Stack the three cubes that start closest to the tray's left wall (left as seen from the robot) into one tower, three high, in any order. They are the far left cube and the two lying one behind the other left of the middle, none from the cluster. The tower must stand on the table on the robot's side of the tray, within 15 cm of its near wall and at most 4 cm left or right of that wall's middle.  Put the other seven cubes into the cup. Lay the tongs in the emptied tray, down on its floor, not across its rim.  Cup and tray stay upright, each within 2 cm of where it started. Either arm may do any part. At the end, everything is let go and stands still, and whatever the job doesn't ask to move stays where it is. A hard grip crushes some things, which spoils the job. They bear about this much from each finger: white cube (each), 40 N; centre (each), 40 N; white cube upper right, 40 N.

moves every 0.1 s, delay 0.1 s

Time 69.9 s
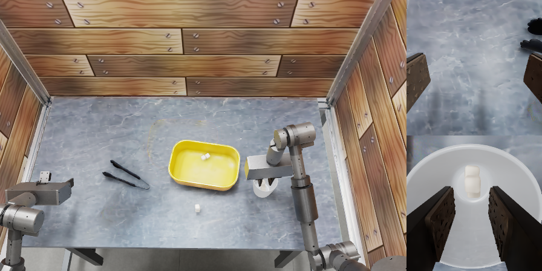C561 R549780356500600499600500510027e578757290 L380765351501581558600499499079e374760236

R493460505501509500500
R477473512501517501500
R461486520501525502500
R449501525501527502500
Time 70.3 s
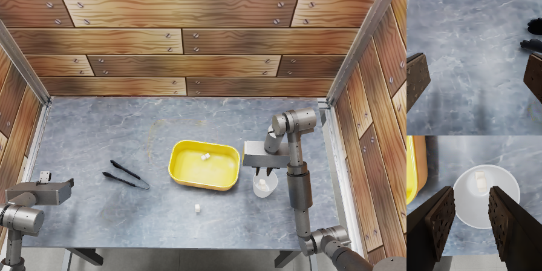C561 R543767360500600501599501489027e570752299 L380765351501581558600499499079e374760236

R445510527501528502500
R444516526501527502500
R444519526501525501500
R445523526501524501500
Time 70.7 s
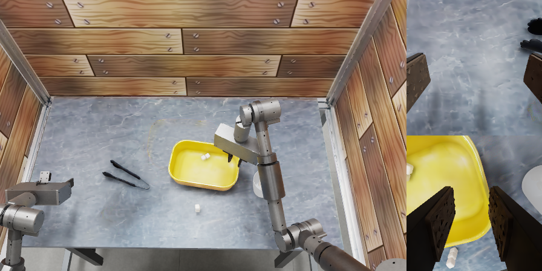C561 R521772372498600503586503449027e554745301 L380765351501581558600499499079e374760236

R446525526501523502500e481480512
R454527522501520502500e489483514
R463527520501518501500
R477522512501513500500
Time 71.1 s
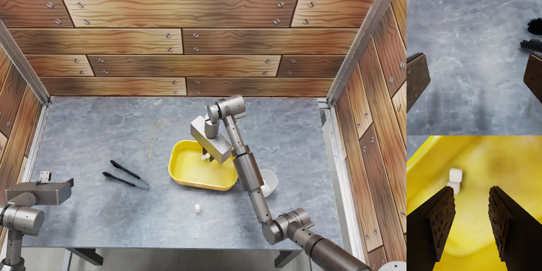C561 R499785384498600506561506421027e545738304 L380765351501581558600499499079e374760236

R489515506500507500500
R497508502500503500500e504500504
R500502501e505502503
hold
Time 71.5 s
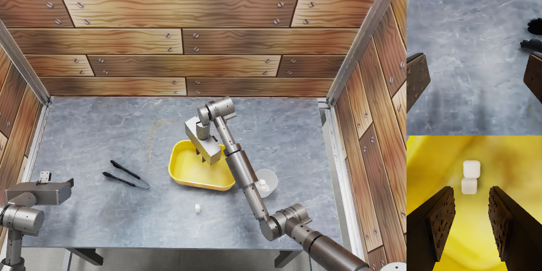C561 R496789385498600506557506418027e544736306 L380765351501581558600499499079e374760236

hold
hold
hold
hold
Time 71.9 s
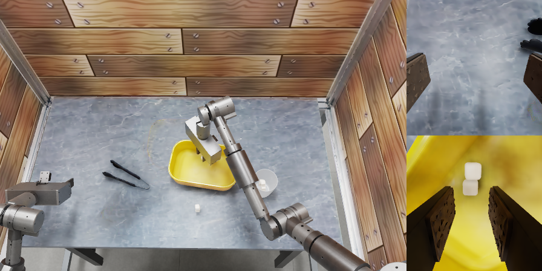C561 R496789385498600506557506418027e545736306 L380765351501581558600499499079e374760236

R500506501
R500512501
R500515501
R500516502
R500514501e508503504
